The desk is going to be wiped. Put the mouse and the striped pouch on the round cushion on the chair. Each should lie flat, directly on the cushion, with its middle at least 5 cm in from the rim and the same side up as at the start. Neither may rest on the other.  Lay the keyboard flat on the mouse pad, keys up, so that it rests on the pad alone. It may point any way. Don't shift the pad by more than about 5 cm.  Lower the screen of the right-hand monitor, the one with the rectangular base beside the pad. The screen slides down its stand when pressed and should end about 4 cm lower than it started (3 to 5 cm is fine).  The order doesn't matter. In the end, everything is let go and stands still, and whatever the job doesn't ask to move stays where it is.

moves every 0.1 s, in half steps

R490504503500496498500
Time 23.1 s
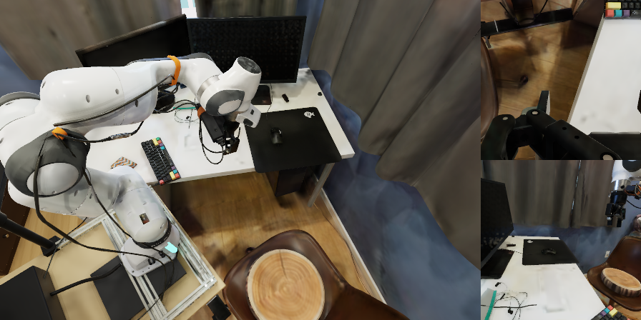C555 R482685390472596500454486587088e411589316

R480508504502490498500
R453522511503476494500
R429532517505464489500
R396548525509450485500
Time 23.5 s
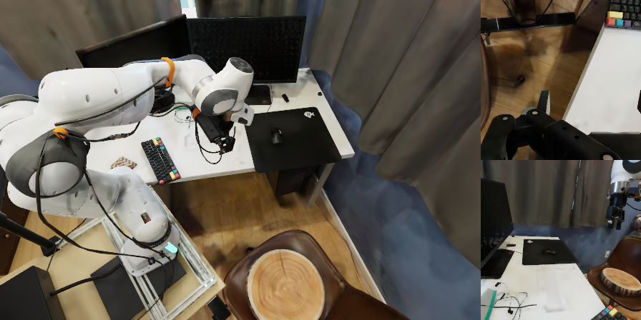C555 R475689392473596497443486581088e410590314

R372556529512438481500
R354564531516430478500
R346568532518426478500
R344568530520424478500
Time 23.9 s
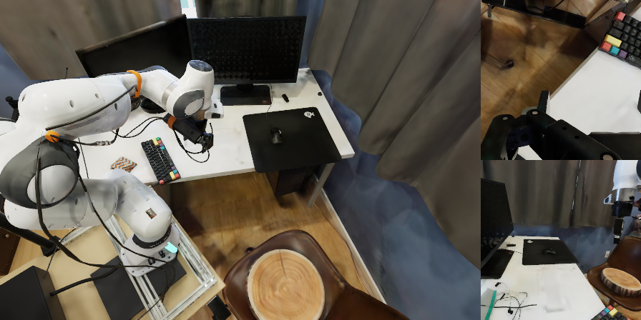C555 R453699398483598493417490555088e406592307

R346570530518424480500
R350570531518422484500
R353570533517422486500
R353570537515422490500
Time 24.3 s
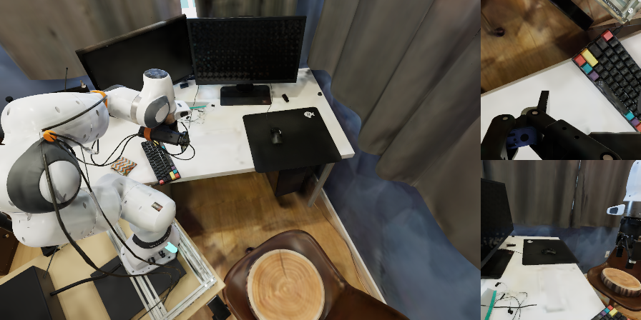C555 R429709403495600495401496516088e406594301

R351572539513422493500
R348574544510422495500
R344578544506422497500
R340580547502420502500
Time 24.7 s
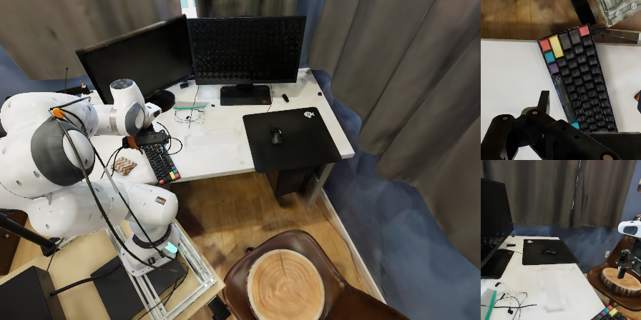C555 R407719408502600500403502475088e410591307

R336580551500420504500
R335580555498420504500
R333582557496420504500
R333584557495422507500
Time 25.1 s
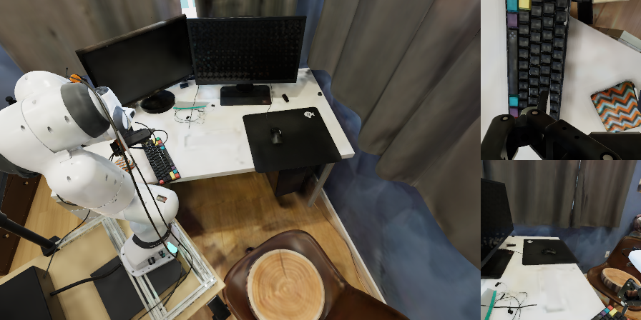C555 R384729413504600502422504438088e413589328

R335584555495424509500
R353588553495440509500
R368594548495454509500
R391596539495472509500
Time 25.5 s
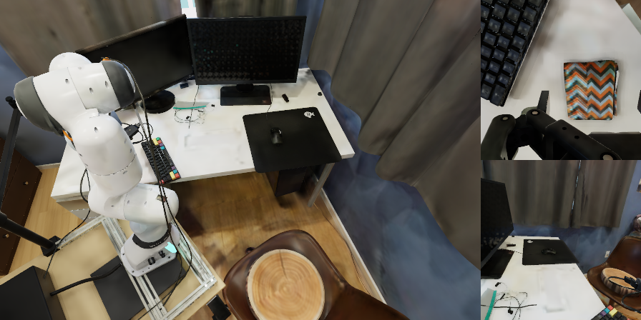C555 R365741419503600502447503415088e416593354

R413598531495486509500
R438580526497496506500
R458562522
R474536521
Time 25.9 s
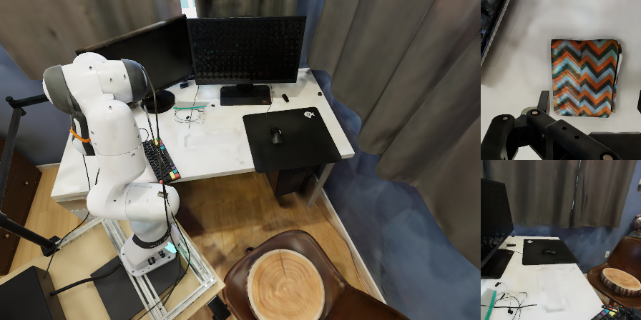C555 R356752420501600499450499413088e416601370

R484516520
R490504517
R494498517
R495498511
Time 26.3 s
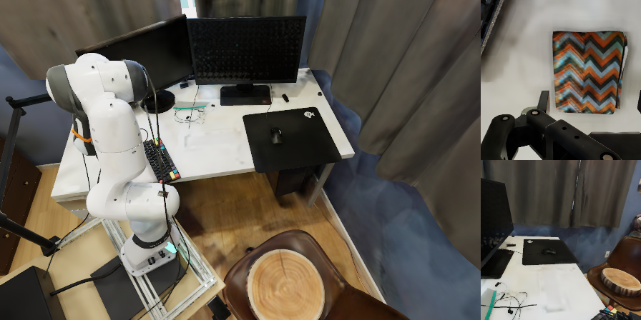C555 R355753422500600500450500413088e415603373

R497500506
hold
hold
hold
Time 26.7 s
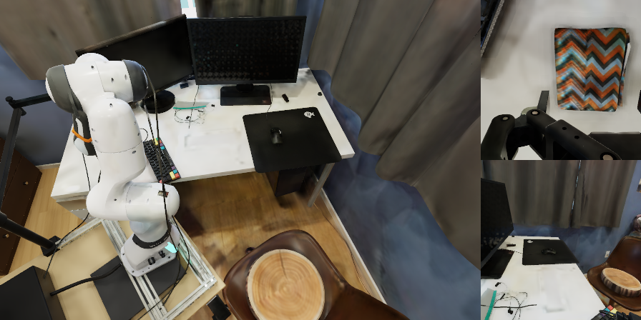C555 R354753423500600500450500414088e415603373

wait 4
R504510496
R507520491498498500500
R512532485
R514540480
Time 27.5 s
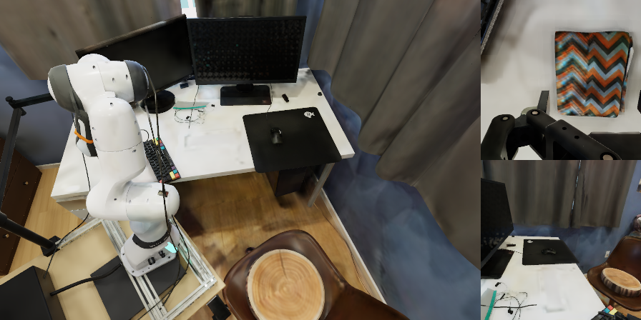C555 R355756422500600500451500413088e415604375

R512538483500498500500
R509534485
R505526487
R503522492
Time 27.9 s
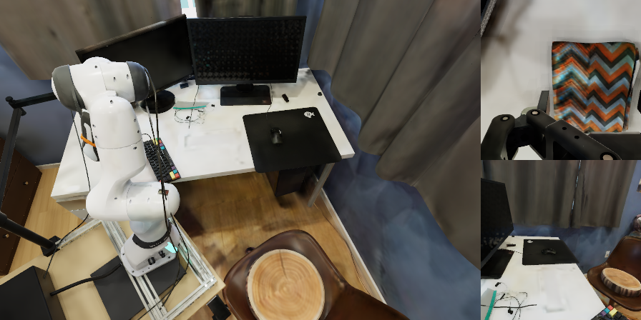C555 R357761420500600500451500413088e414607378

R501522494
R502522496
R500520498
R498520500
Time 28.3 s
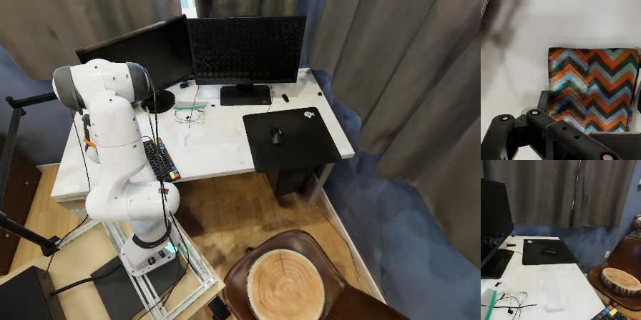C555 R357765420500600500451500413088e413608380

R498512502
R498506502
hold
hold
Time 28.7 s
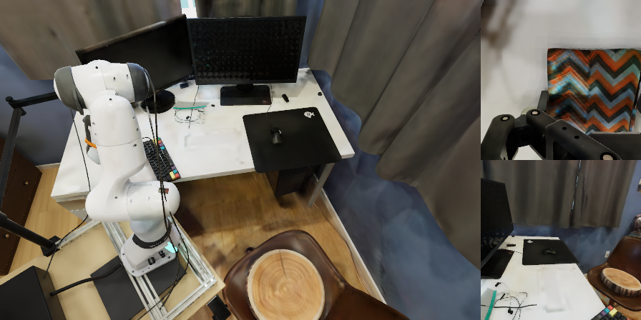C555 R357766420500600500451500413088e412609381

hold
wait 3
R500500500500500500460
R500500500500500500460
R500500500500500500460
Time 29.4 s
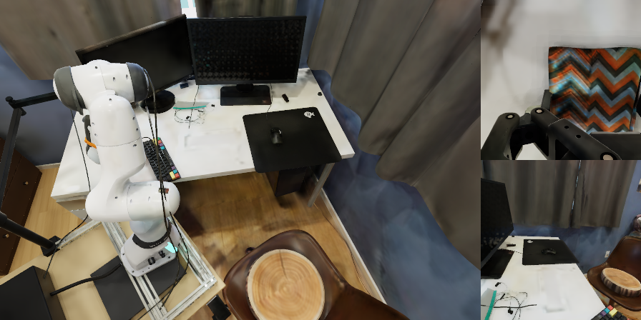C555 R356766420500600500451500413083e412609380

R502502500498500500460
R502502500498500500460
R502502500498500500460
hold
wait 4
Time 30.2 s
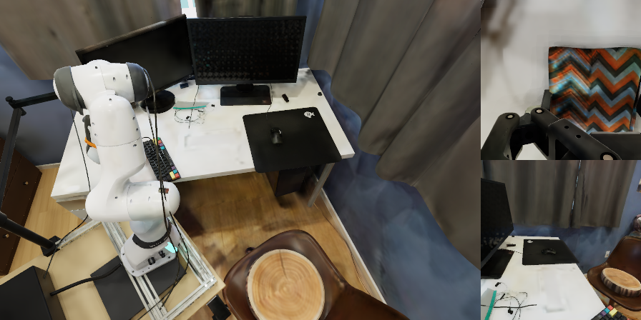C555 R357766420500600500451500413083e412609381

hold
hold
hold
hold
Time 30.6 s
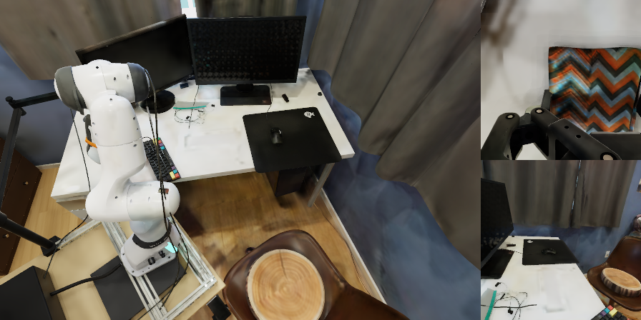C555 R357766420500600500451500413083e413609381

hold
hold
hold
hold
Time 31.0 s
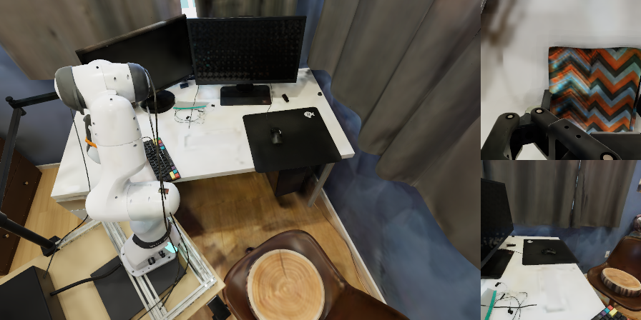C555 R357766420500600500451500413083e413609381

hold
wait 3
R500488496
R500474496
R502436496
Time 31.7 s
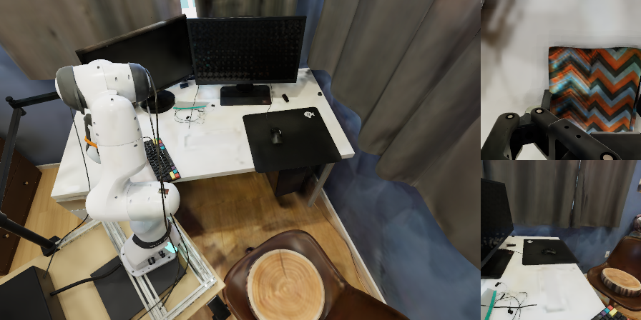C555 R356765420499600498451498413083e414609380

R504400498
R532378497506506495490
R561370492507510493490
R614398478509522491490
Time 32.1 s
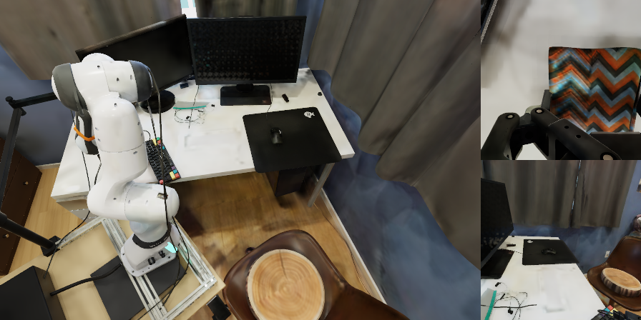C555 R356752421496600496447494415083e418602372

R653428466509530489490
R687456457507538489490
R698472455509542491490
R701478459511544491490
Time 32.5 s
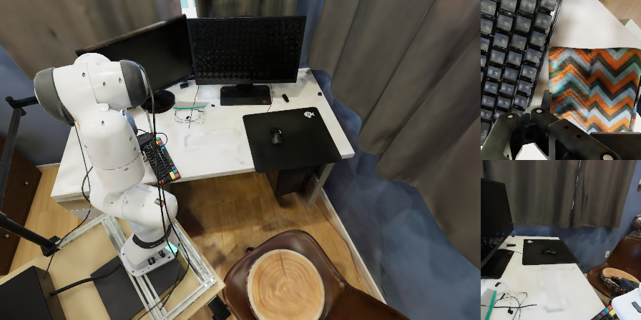C555 R380747416497600494432493427083e421594357

R699480461513544491490
R697478464513544491490
R696478466513546491490
R696478468513546491490
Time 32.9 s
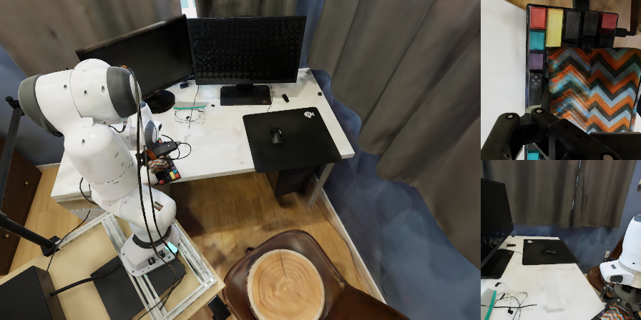C555 R408747410497600495417494445083e421590346

R694478468511546491490
R692480468511546491490
R688482469509546491490
R683486463509548493490
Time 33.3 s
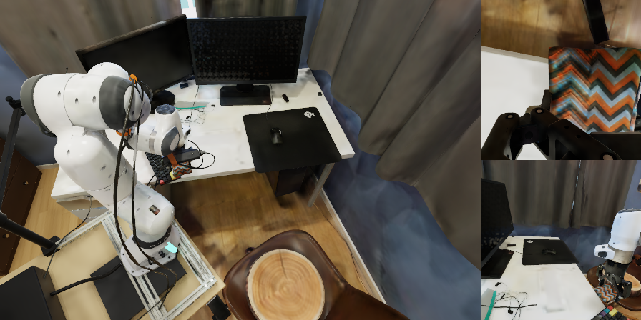C555 R436746406497600496406496467083e424589341

R681490459509548493490
R678496448507548493490
R675502438505548491490
R665512425503550494490
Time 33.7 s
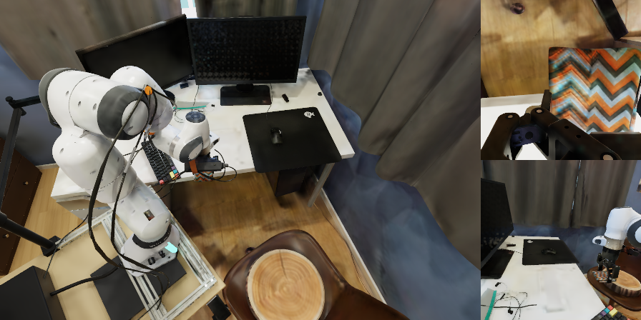C555 R462747397497600498400496493083e430589341

R658520417503550494490
R647530408504552496490
R643536403502550496490
R632542392502550498490
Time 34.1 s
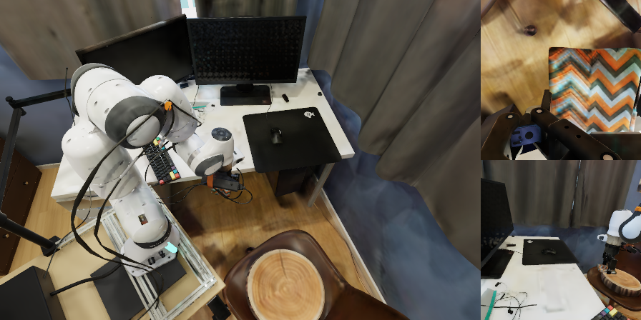C555 R483751381495600499402496521083e440591341

R625548385502550498490
R614554376502550498490
R605558371500550498490
R597560365500548498490
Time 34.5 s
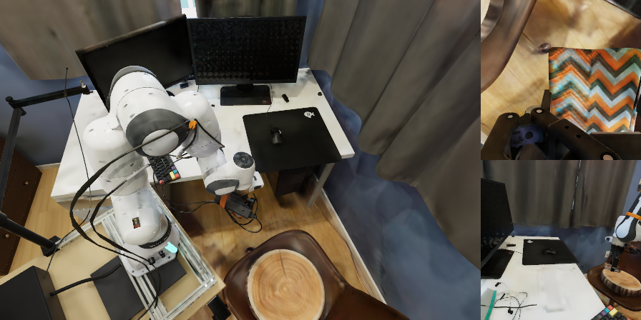C555 R499759361493600500411494546083e454595341

R595562364500548498490
R594562362500548498490
R596562357498548498490
R596562357498548498490
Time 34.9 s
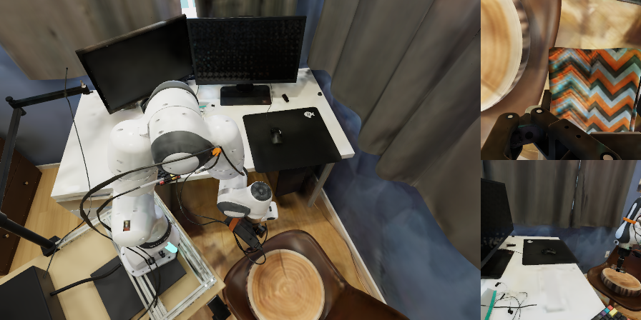C555 R510769339490600502426492567083e469602335

R598562355498548496490
R598564355498548498490
R598564353498548498490
R596564353498548500490
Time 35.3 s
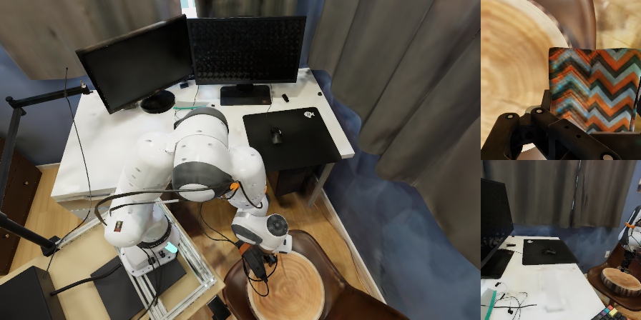C555 R522779316491599503445492583083e482612325

R596562355498550502490
R596560355498550502490
R598558355498550502490
R595556364496548502490
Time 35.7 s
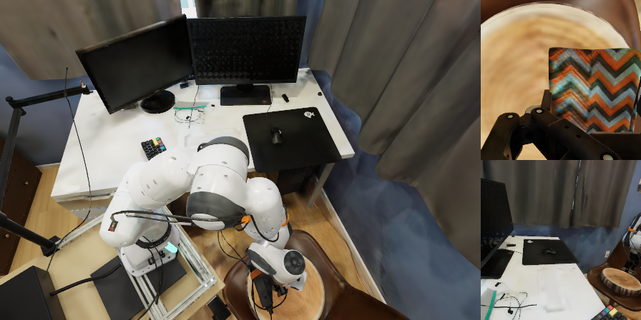C555 R533788294489599506467491594083e491624315

R593552372496546502490
R583542393496540502490
R575534410496534502490
R560520436496526500490
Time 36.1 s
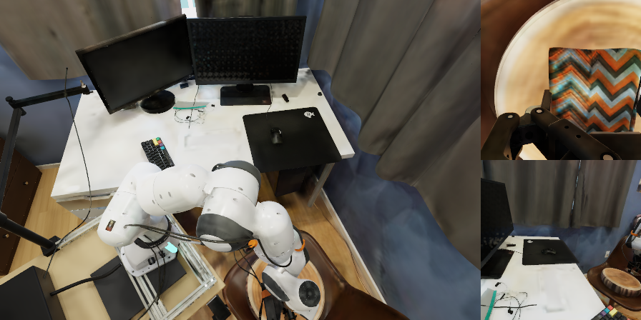C555 R541797278488599508485490598083e496635308

R549508453496520500490
R537496472496514500490
R528486483498510498490
R523482490498508498490
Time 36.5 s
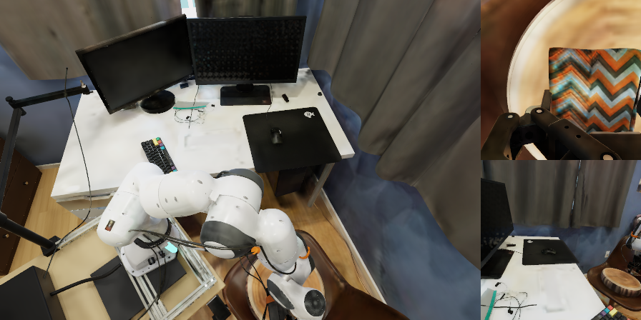C555 R545800274488599508490490599083e498640306

R519478492498506498490
R517478492496506498490
R517476492496506498490
R514478495
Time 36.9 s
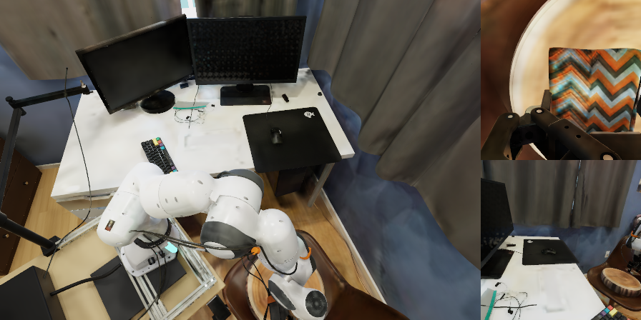C555 R546799273489599508492491599083e498640306

R508480497
R502484500
R498488502
R494492503
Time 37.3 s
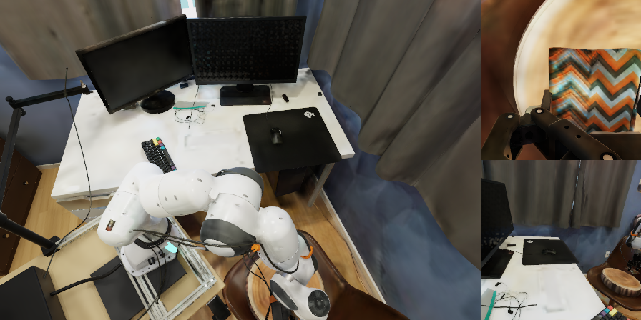C555 R548797273490599507493492599083e498639307

R492496503
R490498501
R492500501
R496500498
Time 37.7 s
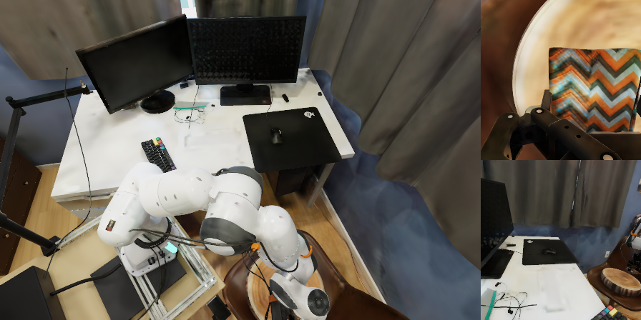C555 R547797273489599507493492599083e497639307

hold
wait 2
R500512500
R500522500
R500550500
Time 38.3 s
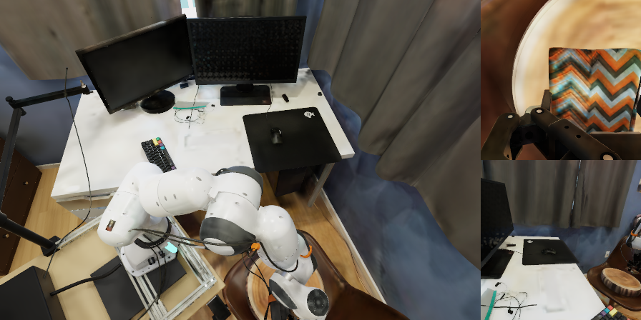C555 R546797273489599507493492599083e498639307

R500576502
R504592502
R510600501
R516592498
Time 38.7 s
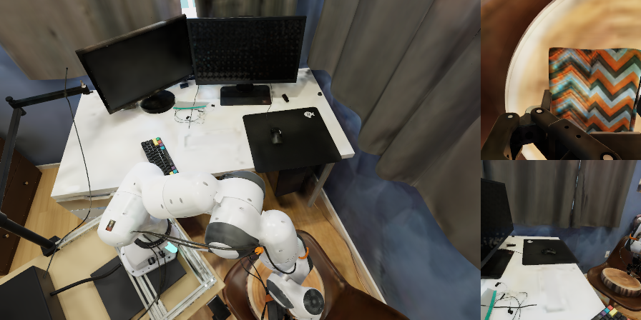C555 R543806274486599507492492599083e500645307

R520582498
R522566496501500494490
R524556496501502494490
R524544496501502492490
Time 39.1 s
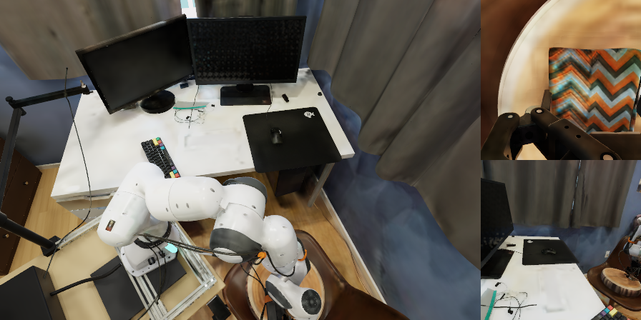C555 R543812275486599507492492599083e501651306

R522534496501502492490
R520528498501502494514
R520524498501502494506
R520524498501502494506
